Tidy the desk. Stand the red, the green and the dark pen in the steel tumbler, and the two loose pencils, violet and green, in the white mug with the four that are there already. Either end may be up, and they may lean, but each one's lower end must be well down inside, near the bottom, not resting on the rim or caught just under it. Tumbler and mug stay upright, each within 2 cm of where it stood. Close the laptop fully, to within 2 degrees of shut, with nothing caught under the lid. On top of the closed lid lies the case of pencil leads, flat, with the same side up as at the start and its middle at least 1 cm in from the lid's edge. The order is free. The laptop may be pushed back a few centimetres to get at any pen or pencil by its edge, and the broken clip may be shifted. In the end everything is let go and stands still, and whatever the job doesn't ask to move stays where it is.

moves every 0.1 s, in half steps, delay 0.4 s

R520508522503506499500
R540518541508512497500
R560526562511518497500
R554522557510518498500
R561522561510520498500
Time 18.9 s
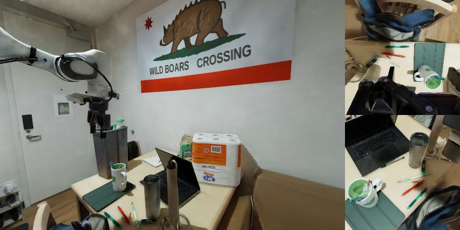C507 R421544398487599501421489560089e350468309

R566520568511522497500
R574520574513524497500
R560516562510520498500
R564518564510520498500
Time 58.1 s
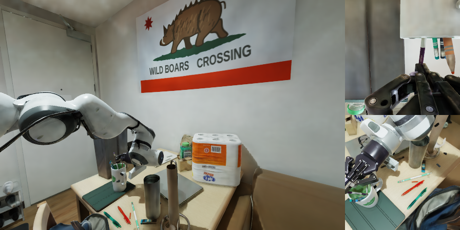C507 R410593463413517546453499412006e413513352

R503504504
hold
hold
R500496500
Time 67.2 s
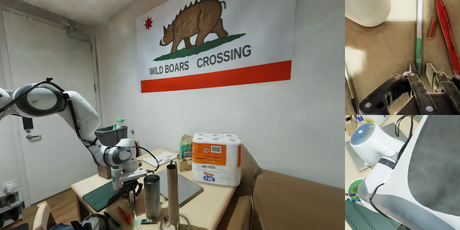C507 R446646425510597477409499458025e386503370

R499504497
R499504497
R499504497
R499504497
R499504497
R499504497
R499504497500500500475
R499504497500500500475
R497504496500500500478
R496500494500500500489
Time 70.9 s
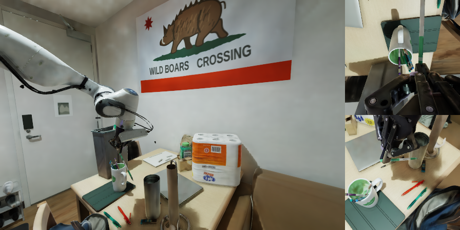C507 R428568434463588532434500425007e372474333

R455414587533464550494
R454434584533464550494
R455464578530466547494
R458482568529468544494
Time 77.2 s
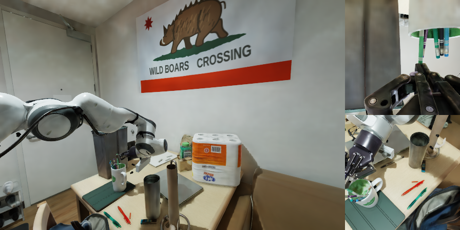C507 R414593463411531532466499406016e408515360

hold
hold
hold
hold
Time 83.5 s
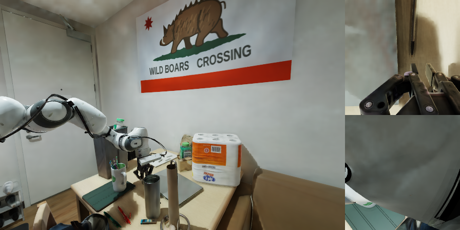C507 R458635457506599491422500438022e384517380

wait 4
R508514488498500499500
R519528481497502496500
R524538474
R523538478
R521540486499500497500
R516536495
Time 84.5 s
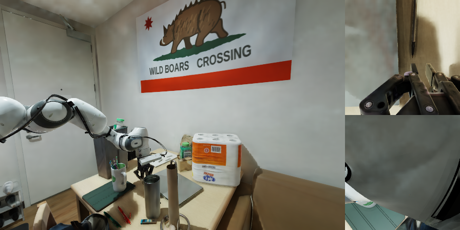C507 R459635456506599491422499438022e384518381

R515534501501500494500
R515532506503498495500
R516530508503498495500
R517526511503498495500
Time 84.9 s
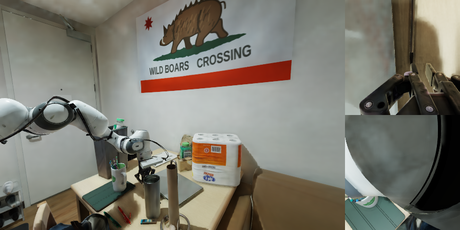C507 R461640452506599488421497439022e385520381

R516522513505498496500
R516520513505500496500
R516518513505500496500
R513518514505500496500
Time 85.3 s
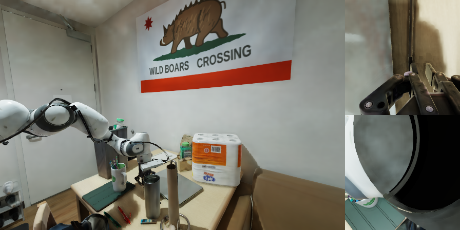C507 R461643451506599487421497439022e386522381

R513518514505498496500
R513518514505498496500
R513516514505498496500
R511516513505498496500
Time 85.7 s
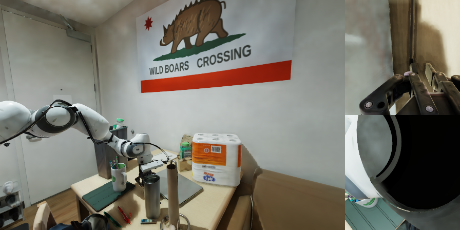C507 R462644451506599487421497439022e386523382

R512516511505498496500
R512516511505500496500
R509516509
R506516505
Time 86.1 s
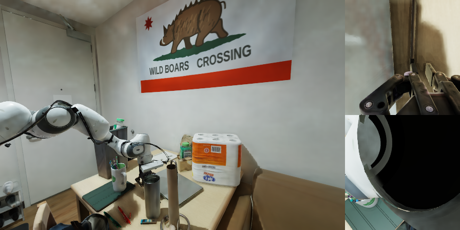C507 R462644451506599487421497439022e386523382

R503516504
R501514503
R501514503
R500514500
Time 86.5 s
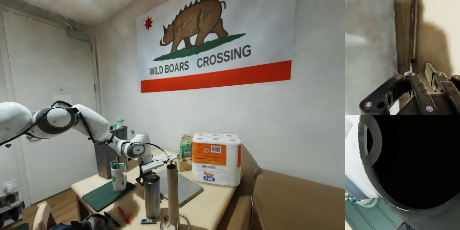C507 R463645452508599488421499439022e386524382

R500514500
R500514500
R500514500
R500514500
R498514499
R498514499
R498508499
R498502499
R498496499
R498490499
R499486502
R501482503
R502482505
R503484508
R501484507
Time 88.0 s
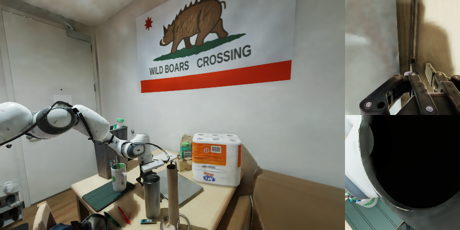C507 R463644453508599488421500439022e387524382

R500486504
R497488501
R497488501
R496488500
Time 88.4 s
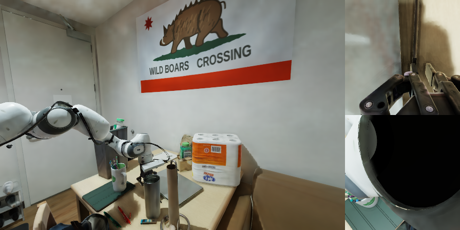C507 R464644453509599489421500439022e387524382

R496486500
R495488497
R495490497
R494492495
R495492497
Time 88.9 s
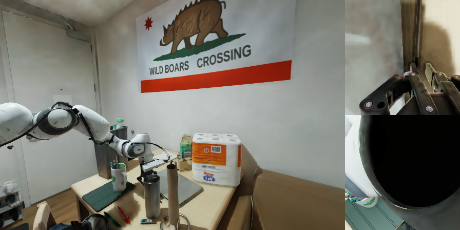C507 R465644454510599489421501439022e387525382

R495494497
R495496497
R496496498
R496496498
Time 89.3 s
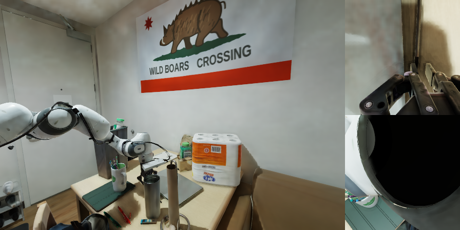C507 R464643454509599488421500439022e387524382

R497498496
R497500496
R497500496
R497502496
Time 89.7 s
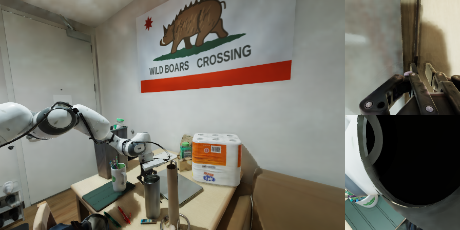C507 R464642454508599488421500439022e387524382

R497502496
hold
hold
hold
hold
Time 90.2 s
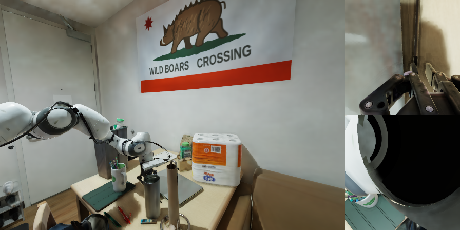C507 R464642454508599488421499439022e387524382

hold
hold
hold
R503502504
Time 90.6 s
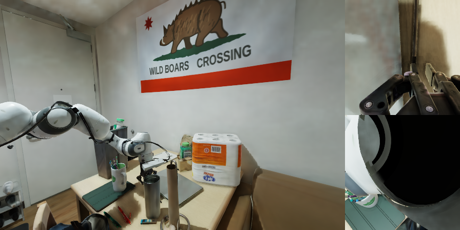C507 R464642453508599488421499439022e387524382

R504504505
R504508505
R504510505
R504512505
R504516505
R505518503
R507520504
R509522505
R511524505
R510524507
R512524508
R512522508
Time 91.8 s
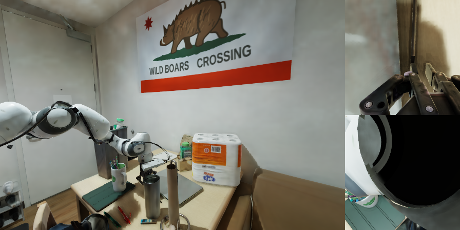C507 R463643453507599488421498439022e387524382

R513520509
R512516511
R512516511
R512516511
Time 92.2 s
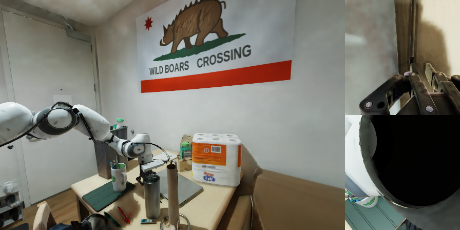C507 R462644453507599487421498439022e387524382

R512516511
R513516509
R512516508
R508516506
R504514505
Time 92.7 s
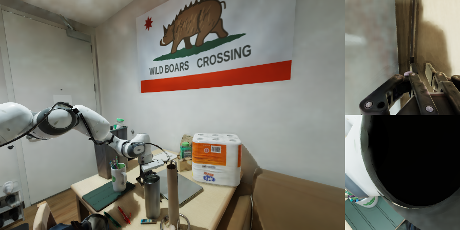C507 R463645453507599488421498439022e387525382

R502514501
R502514501
R500514500
R500514500
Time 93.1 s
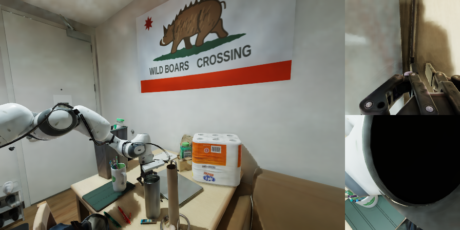C507 R464645454508599489421500439022e387525382

R500514500
R500514500
R500514500
R500514500
R500514500
R496516498
R494518495
R488518492
R484518487
R480518485
R476518481
R471518478
R466518474
R463516472
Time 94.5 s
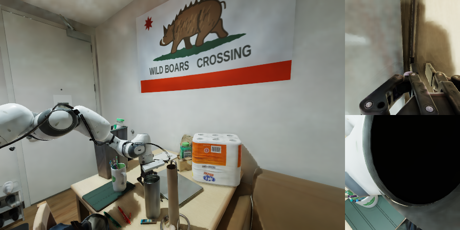C507 R464645454509599489421500439022e387525382

R458516467
R455516465
R452516462495500504500
R449514460495502506500
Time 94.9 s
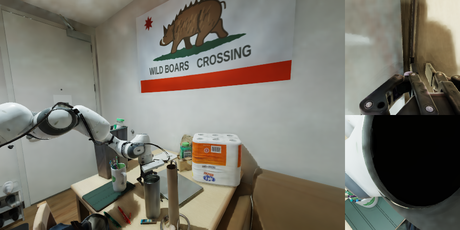C507 R464645454510599490421502439022e387524382

R446514456494502508500
R448514457494502508500
R451514459494502508500
R454516463494502508500
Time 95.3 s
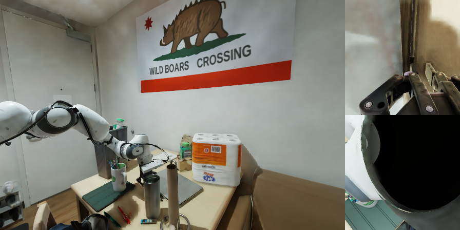C507 R463645454512599492421504439022e386522381

R457514465494502508500
R461514466495502506500
R468510470495502504500
R472508472495502504500
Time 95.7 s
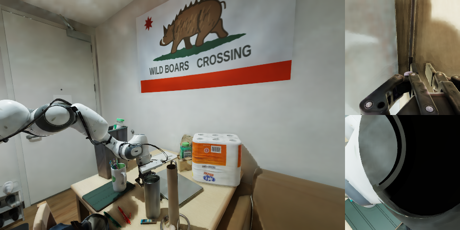C507 R462645453511599492421504439022e385521381

R474508476495502504500
R474508476495502504500
R478508477495500504500
R482508482
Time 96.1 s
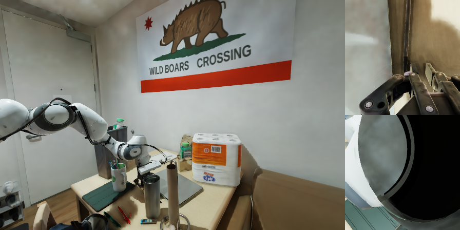C507 R460646452510599491421503439022e385520381

R487508486
R492508489
R493508492
R495508493
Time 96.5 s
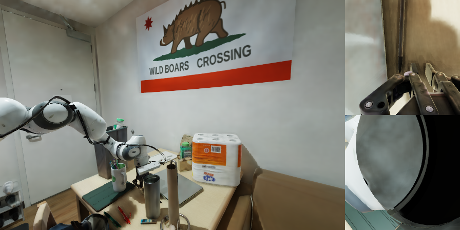C507 R458646450509599490421502439022e384519381

R496508494
R496508494
R498508495
R498508495
